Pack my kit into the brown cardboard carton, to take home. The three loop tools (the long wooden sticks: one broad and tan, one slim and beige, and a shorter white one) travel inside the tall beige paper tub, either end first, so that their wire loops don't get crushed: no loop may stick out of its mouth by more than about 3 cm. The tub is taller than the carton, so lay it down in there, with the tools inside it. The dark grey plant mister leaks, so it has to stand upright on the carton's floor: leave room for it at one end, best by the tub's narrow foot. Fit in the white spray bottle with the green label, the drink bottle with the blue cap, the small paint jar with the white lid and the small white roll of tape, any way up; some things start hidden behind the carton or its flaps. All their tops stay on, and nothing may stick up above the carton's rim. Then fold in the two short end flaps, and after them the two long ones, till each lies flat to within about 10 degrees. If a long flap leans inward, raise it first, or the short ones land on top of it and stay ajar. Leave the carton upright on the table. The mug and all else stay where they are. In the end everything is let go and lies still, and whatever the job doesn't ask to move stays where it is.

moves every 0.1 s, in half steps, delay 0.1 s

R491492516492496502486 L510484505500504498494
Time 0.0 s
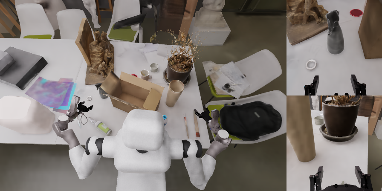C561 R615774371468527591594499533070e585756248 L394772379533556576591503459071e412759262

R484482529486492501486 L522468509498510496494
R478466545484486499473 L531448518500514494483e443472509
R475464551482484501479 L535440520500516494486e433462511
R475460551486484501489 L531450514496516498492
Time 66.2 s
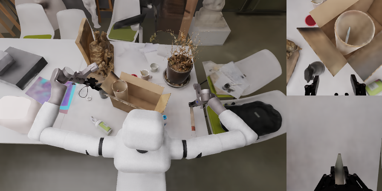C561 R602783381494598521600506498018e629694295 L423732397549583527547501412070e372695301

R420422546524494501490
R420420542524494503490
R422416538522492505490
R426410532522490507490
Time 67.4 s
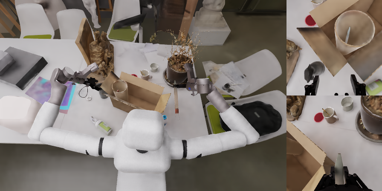C561 R560726395459575552591530529018e629690295 L423732397549583527547501412070e372695301

R460388502515482529490
R462390502513480527490
R462390502513480527490
R454392502515482527490
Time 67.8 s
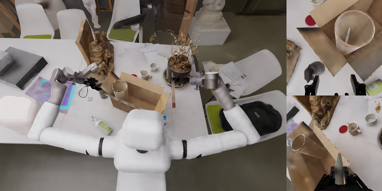C561 R551703394436559550577545545018e629689295 L423732397549583527547501412070e372695301

R450396501515482525490
R438404505517482521490
R428410506519484517490
R412428505519486513490e481488551
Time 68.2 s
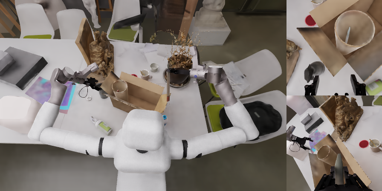C561 R539682395421541546562551560018e627686300 L423732397549583527547501412070e372695301

R403438509520488509490e477490557
R410466507516492503490
R419482508514496501490
R426488506512496499490
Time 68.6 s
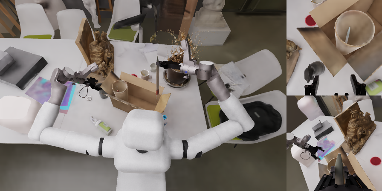C561 R521670397416530546555545570018e623683309 L423732397549583527547501412070e372695301

R450496503508498498490
R448498503508500498490
R435500509512502497490
R422502504514498495490e467502552
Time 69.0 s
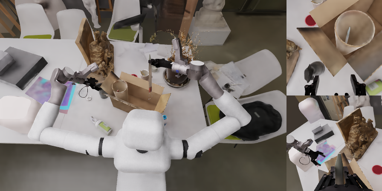C561 R510668398417527549556539573018e620681315 L423732397549583527547501412070e372695301

R446504503508498496490e476508541
R446504503506498498490
R435502509512502495490
R422504506514500495490
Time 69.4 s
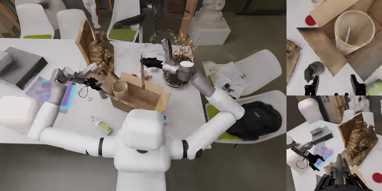C561 R498668400418525552557532576018e614680323 L423732397549583527547501412070e372695301

R446504501508498496490
R448504503506500496490e466504536
R437502513512504497490e456504544
R420504506512500497490
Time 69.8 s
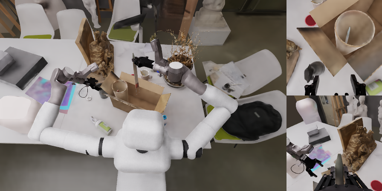C561 R486667402420523555559523577018e607678330 L423732397549583527547501412070e372695301

R446504503508500496490
R448502505508500496490
R437500511512502497490
R424502506514500495490
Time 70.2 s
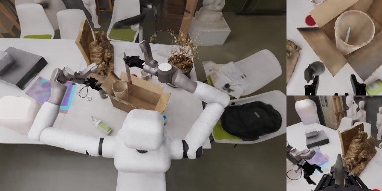C561 R474668403421521558561516578018e599677337 L423732397549583527547501412070e372695301

R448502503508500496490e457504528
R448504505508500496490e455508528
R435506511512502497490
R422512506512502497490
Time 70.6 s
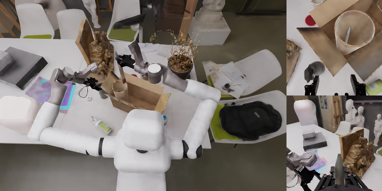C561 R463667405422518560562507578018e589677343 L423732397549583527547501412070e372695301

R450510503506500496490
R470536498504500496490
R480558499506502498490
R476568491504500498490e485542515
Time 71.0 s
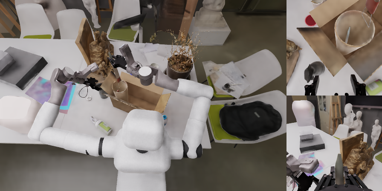C561 R454671406424515563563501577018e581677346 L423732397549583527547501412070e372695301

R487570489e493546514
R495574488498500500490
R501570490498502498490
R502568492
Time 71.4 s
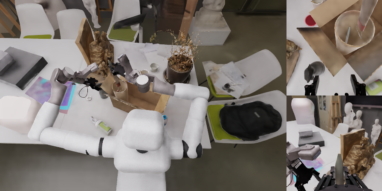C561 R452684404424515563564499577018e580685348 L423732397549583527547501412070e372695301

R503572490502500498490
R502566492e506546502
R503566490500498498490e506550502
R503570488500498500490
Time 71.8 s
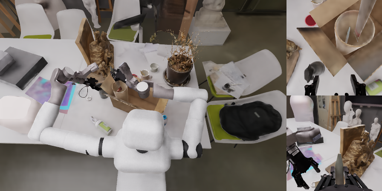C561 R452697402424515564564497577018e582691348 L423732397549583527547501412070e372695301

R501558490
R500558492500496498490
R503564490504492498490
R502552494
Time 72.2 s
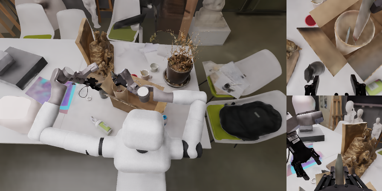C561 R453708400423514562562495578018e583698348 L423732397549583527547501412070e372695301

R502550494500494500490e508536494
R500552494502492502490e510542493
R506550498
R504540500498494500490
